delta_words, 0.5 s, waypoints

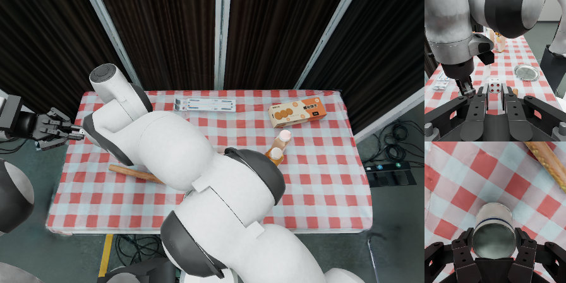R -273 794 386, 1 100 0, -85 0 -52, 56. L -403 625 293, 91 42 1, 2 0 -100, 16. Camera 893, 0 92 39, 100 0 0

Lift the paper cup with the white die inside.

R right 12 up 24 near 9 tipnear 5 cw 3 tipleft 18 open 1 L right 72 up 35 away 34 close 16
